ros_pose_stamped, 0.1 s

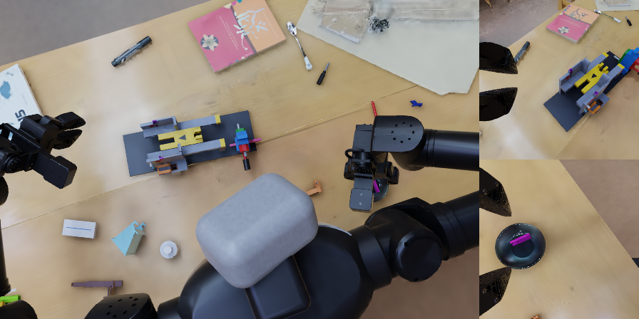R 126 -348 91, -26 -20 -94, 47 83 -31, 72. L 465 270 265, 22 -45 -87, -55 68 -49, 18. Camera 96 24 1403, 15 -6 -99, -35 -94 0
right_pose: {position: {x: 0.1258, y: -0.3482, z: 0.0909}, orientation: {x: -0.261, y: -0.951, z: 0.134, w: 0.101}}
right_gripper: {position: 0.0715}
left_pose: {position: {x: 0.4652, y: 0.2699, z: 0.2646}, orientation: {x: -0.310, y: 0.915, z: -0.255, w: 0.032}}
left_gripper: {position: 0.0181}

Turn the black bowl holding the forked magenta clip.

right_pose: {position: {x: 0.1378, y: -0.3475, z: 0.0703}, orientation: {x: -0.389, y: -0.911, z: 0.028, w: 0.133}}
right_gripper: {position: 0.0720}
left_pose: {position: {x: 0.4652, y: 0.2699, z: 0.2646}, orientation: {x: -0.311, y: 0.915, z: -0.254, w: 0.032}}
left_gripper: {position: 0.0196}
